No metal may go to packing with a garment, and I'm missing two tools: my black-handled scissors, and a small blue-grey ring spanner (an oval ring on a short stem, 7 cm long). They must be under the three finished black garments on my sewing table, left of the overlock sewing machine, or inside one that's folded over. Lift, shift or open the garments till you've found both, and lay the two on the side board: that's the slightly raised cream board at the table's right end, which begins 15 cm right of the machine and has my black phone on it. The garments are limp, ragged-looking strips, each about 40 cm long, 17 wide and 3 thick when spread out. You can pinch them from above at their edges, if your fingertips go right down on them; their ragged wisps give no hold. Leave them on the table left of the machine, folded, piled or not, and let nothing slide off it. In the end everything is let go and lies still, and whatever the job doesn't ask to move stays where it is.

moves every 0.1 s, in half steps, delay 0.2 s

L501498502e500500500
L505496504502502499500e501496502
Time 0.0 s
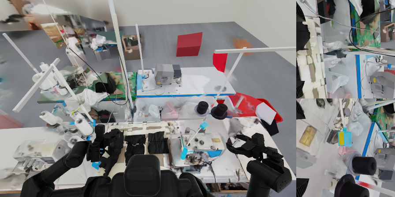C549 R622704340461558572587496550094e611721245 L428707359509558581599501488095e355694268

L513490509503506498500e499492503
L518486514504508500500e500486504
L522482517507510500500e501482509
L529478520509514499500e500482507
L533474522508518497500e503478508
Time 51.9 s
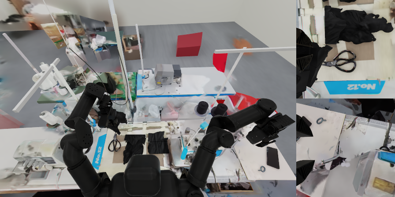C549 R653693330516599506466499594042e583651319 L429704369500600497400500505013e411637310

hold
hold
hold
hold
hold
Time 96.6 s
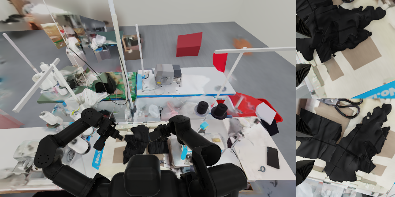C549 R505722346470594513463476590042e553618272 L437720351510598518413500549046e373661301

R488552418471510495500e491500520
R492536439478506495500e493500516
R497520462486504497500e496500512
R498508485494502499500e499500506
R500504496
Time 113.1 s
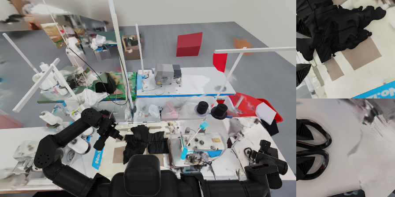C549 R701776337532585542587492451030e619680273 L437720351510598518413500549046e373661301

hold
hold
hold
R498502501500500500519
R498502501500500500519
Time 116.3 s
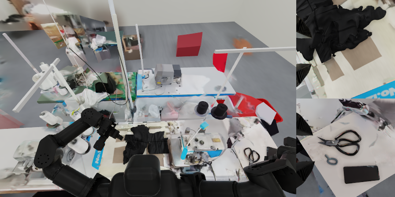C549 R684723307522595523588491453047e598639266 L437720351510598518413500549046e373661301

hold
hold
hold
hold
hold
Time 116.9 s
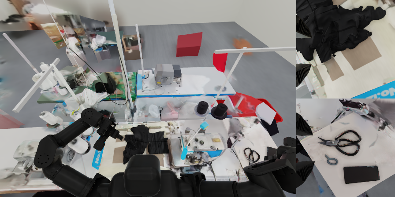C549 R684723307522595523588491453047e598639266 L437720351510598518413500549046e373661301

done
